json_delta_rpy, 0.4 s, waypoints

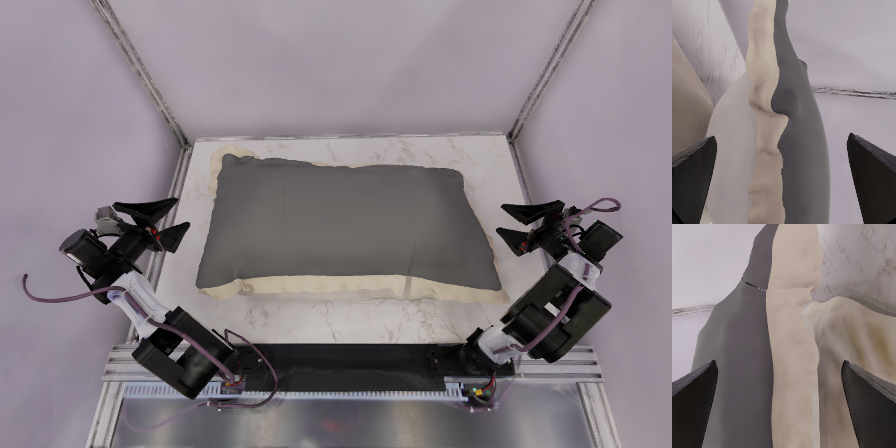R 312 -400 178, 86 45 -24, -20 -13 -97, 85. L 280 389 275, 92 -36 -15, 13 -6 99, 85. Camera -141 -14 977, 49 4 -87, 1 -100 -4

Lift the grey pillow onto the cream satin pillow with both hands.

{"done": true}
